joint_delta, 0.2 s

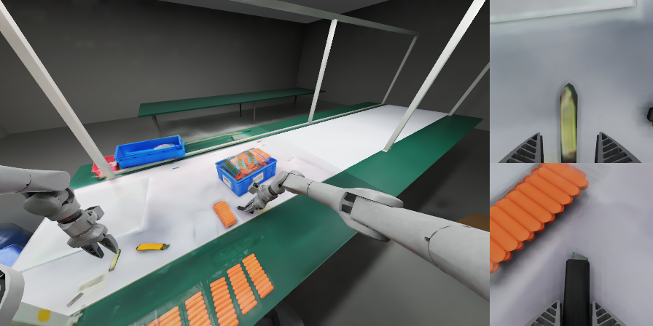R joints 1 -20 -71 -54 22 -24 42, 605 36 22, 17 55 -82, 96 -29 0, 23. L joints -51 69 154 -54 -110 54 -17, 332 642 66, -5 -2 -100, 35 -94 0, 45. Base. Camera 54 24 733, 83 3 -56, 2 -100 -2

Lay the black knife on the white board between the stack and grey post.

R503495502481500481502495 L500500500500500500500501 B500500500
